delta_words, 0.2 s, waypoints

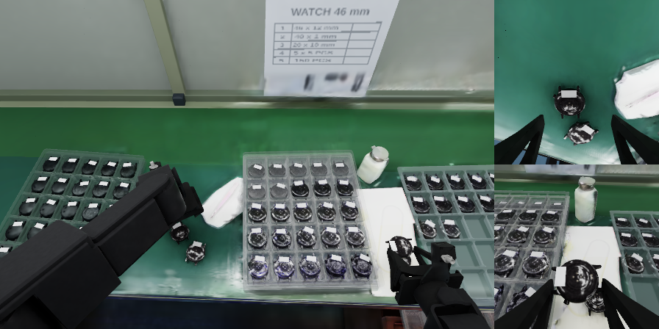R 295 611 182, -6 48 87, 100 1 7, 50. L -176 651 275, -1 100 1, 90 1 44, 71. Camera 670, -2 84 55, 100 3 0

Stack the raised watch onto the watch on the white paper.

R right 22 down 28 near 1 cw 1 tipright 1 close 5 L left 7 down 13 near 3 tipnear 1 ccw 1 open 1
